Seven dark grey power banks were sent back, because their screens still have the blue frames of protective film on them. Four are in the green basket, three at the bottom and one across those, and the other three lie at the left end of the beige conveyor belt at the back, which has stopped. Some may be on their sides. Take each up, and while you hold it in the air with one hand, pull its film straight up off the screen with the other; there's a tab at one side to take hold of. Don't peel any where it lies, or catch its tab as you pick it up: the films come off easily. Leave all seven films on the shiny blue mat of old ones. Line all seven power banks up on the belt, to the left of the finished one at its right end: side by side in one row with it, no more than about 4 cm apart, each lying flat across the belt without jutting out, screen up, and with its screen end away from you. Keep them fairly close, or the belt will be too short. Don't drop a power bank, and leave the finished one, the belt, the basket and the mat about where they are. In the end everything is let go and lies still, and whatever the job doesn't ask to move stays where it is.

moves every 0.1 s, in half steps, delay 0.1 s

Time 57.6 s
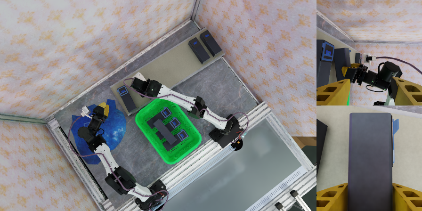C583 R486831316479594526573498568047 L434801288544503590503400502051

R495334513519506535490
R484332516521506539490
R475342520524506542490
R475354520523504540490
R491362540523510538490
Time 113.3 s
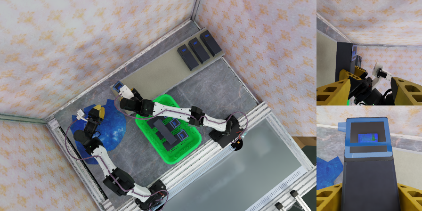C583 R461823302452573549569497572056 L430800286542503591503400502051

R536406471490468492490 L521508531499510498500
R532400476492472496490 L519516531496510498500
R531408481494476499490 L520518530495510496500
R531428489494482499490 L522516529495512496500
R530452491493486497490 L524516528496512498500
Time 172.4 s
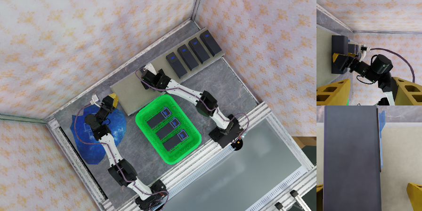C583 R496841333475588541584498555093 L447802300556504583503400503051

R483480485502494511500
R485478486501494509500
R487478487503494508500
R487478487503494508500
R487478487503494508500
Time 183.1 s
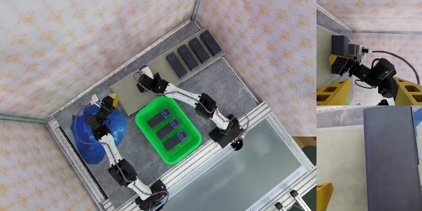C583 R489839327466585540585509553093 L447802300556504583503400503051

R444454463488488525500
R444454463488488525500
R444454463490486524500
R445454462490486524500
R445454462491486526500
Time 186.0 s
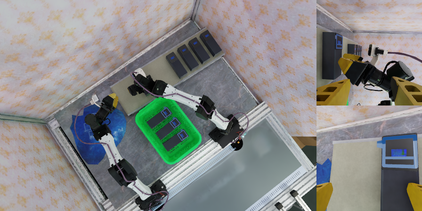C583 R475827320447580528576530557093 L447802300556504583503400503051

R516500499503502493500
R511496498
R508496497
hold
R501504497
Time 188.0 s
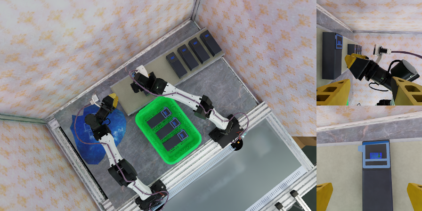C583 R481824324461585537582514555093 L447802300556504583503400503051

R505564504506496474493
R501558502504496481500
R500560500502496484491
R496560498502498489492
R494562499500498490500
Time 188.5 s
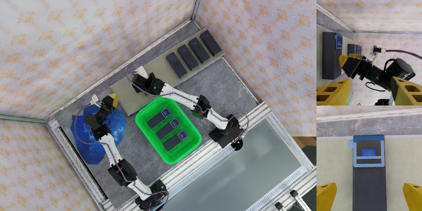C583 R483828325469587539583505556081 L447802300556504583503400503051

R493564500500498490500
R488556501501496494491
R487558502501496494491
R488564501501496494495
R487550502
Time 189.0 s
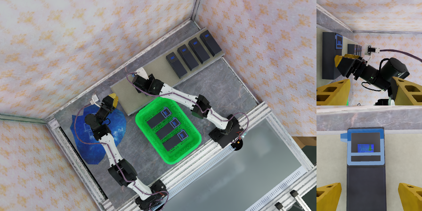C583 R484833324471587539583503556071 L447802300556504583503400503051

R487546502
R487536502
R488536501
R491536501
R491538501
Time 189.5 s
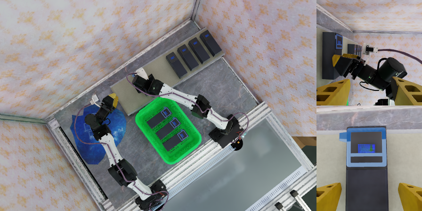C583 R483834325470587539583503556071 L447802300556504583503400503051

R493536500
R494532499
R498520497
R498506497
R499496498
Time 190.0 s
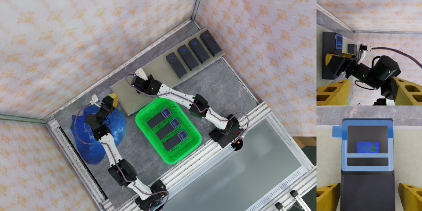C583 R482839325472588539582501557071 L447802300556504583503400503051

R499496498
R500496500
R500496500
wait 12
R500498500500502500460
R500498500500502500460
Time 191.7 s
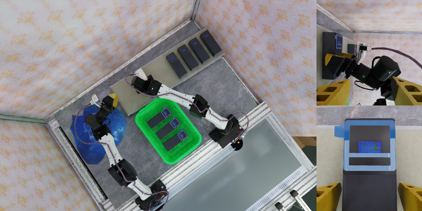C583 R482839325472588539582501557062 L447802300556504583503400503051

R501498502500502500460
R501498502500500500460
R501498502500500500460
R501486502500496500490
R499472503500492500490
R497458507500486500490
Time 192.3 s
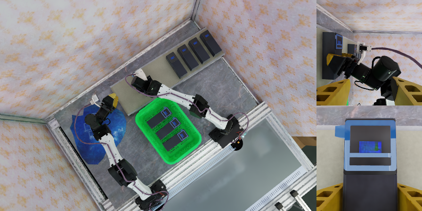C583 R482839325472588539582501557055 L447802300556504583503400503051

R496442508500482500490
R496428508499478503490
R493416507499474506490
R490414507501476509490
R489410505503480512490
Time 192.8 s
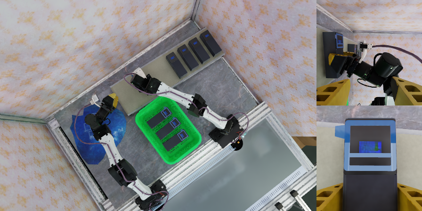C583 R483838326475591534577497564055 L447802300556504583503400503051

R487412502504484517490
R485414503505488518490
R482416505506492520490
R482416505505492521490
R482416505505494521490
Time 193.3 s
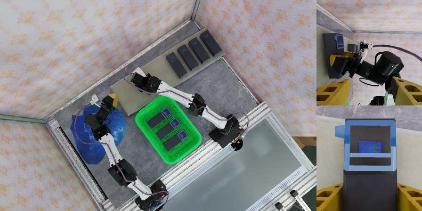C583 R483837326476592532574496567055 L447802300556504583503400503051

R480416506507494522490
R478418510507496522490
R475422517511498524490
R475426520511500524490
R475440520512502521490
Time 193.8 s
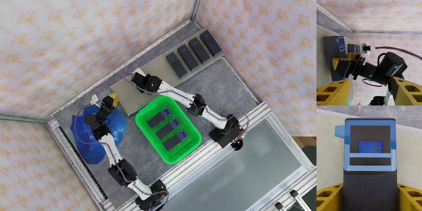C583 R484834324475593528572498570055 L447802300556504583503400503051

R478444515511502519490
R478446515511502519490
R482454512510502518490
R490458510509502513490
R495464506506502508490
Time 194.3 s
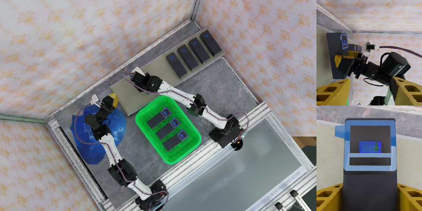C583 R481830325468590531571501570055 L447802300556504583503400503051

R501482504
R502502503
R502514503
R502514503
R501514502
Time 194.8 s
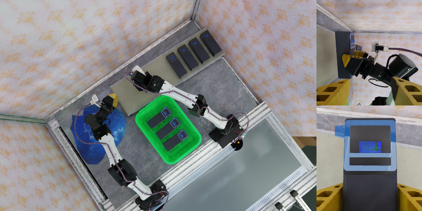C583 R480826326466588533572502570055 L447802300556504583503400503051

R503514501
R502514499
R501514502
R508502497499496498490 L510500508
R514490493499492498490 L521500517
R526470485498484497490 L531500525
R537444480499478498490 L540500531
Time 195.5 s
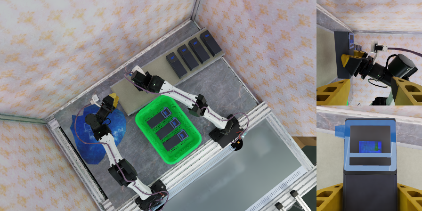C583 R481827325467589533571500570055 L448802301556504583503400503051

R545414477499472503490 L540500533
R551394472499470506490 L532500534
R549394472499468506490 L525500534
R545412470497470502490 L524500535
R535448469494474499490 L524506535
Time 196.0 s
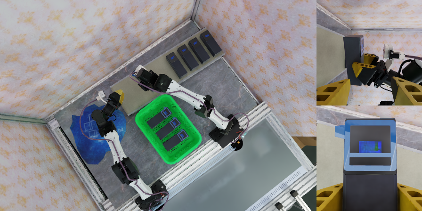C583 R488813324462587531562499579055 L456801306557504582504400502051

R526476470492476496490 L525510534
R514494474491482497490 L525512534
R507496478490486500490 L524512532497496495500
R502492482492490503490 L521512531497496495500
R502490484493490504490 L520510530
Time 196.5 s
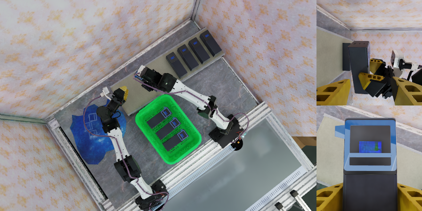C583 R492809322463589527556498583055 L462801310557504582504400501051

R500488486493492504490 L520508530
R500490486493492504490 L520506530
R501490487493494504490 L520506530
R502488489495494503490 L519508528
R502490492 L513512523
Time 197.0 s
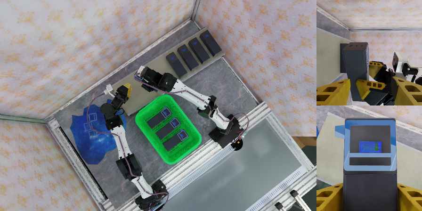C583 R492809321461589524553501585055 L467801315557503582504400500051

R504494495 L511514519
L509514520495498496500
L509514520
R498504501 L513514520
R498504501 L513516520495498496500
